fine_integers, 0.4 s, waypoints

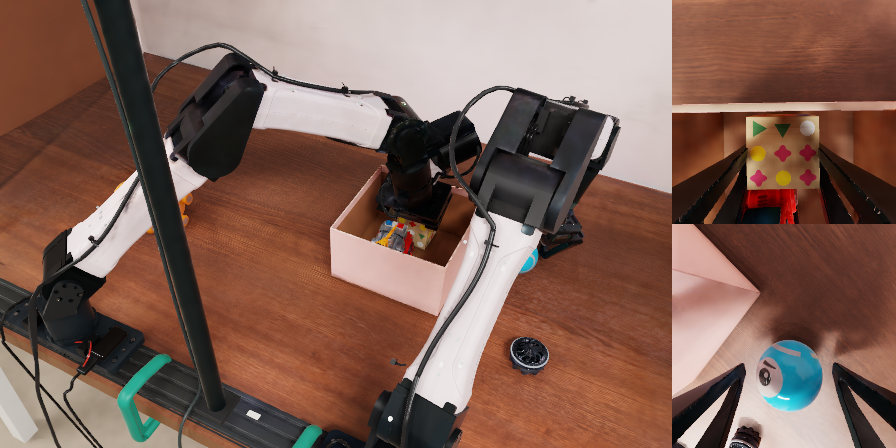R 439 -266 34, 1 22 -98, 70 -70 -15, 88. L 428 -93 46, 41 1 -91, 0 -100 -2, 55. Camera -318 -332 717, 66 35 -66, 46 -89 0
43932,-26594,3383,-27241,-11041,-1315,8785,42750,-9339,4553,-30567,130,-6566,5501

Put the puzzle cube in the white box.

43939,-26574,3404,-27304,-10990,-1439,2490,42765,-9398,4608,-30560,19,-6618,8454
